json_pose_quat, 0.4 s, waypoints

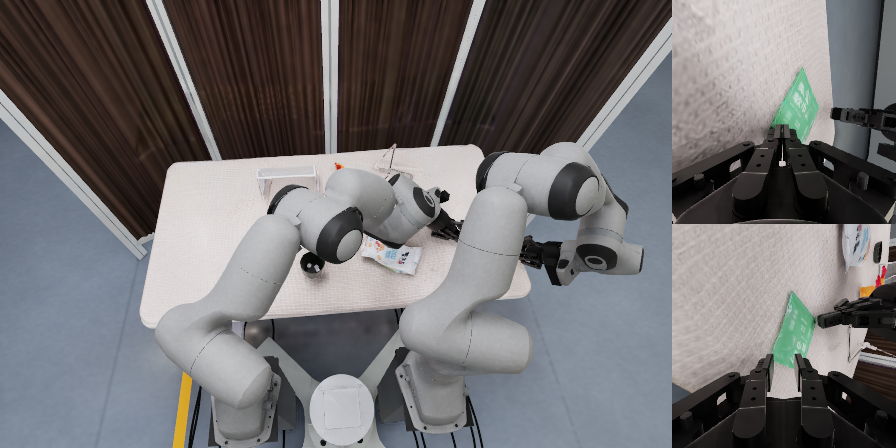R 331 -566 43, 45 64 -62, 36 50 78, 22. L 392 -427 26, -28 -73 -62, -22 -58 78, 1. Camera -192 21 1113, 52 -4 -85, -7 -100 0
{"right": {"position": [0.331, -0.566, 0.043], "rotation": [0.129, 0.275, 0.857, 0.416], "gripper": 0.022}, "left": {"position": [0.392, -0.427, 0.026], "rotation": [0.427, 0.886, -0.162, -0.081], "gripper": 0.001}}

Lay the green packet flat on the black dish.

{"right": {"position": [0.333, -0.568, 0.031], "rotation": [0.132, 0.271, 0.857, 0.419]}, "left": {"position": [0.394, -0.429, 0.014], "rotation": [0.431, 0.885, -0.157, -0.080], "gripper": 0.000}}
